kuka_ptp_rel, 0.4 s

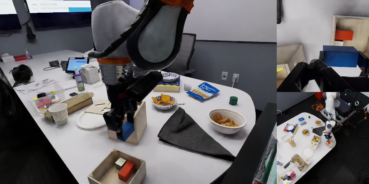R joints 26 18 13 -134 -11 152 29, 402 324 174, 1 -2 -100, -31 95 -2, 59. Camera 68 550 483, 68 -60 -42, -68 -73 -8

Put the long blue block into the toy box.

PTP_REL {A1 -4.65, A2 0.90, A3 -0.57, A4 3.54, A5 0.47, A6 -2.64, A7 -7.94}
GRIP(19.0)
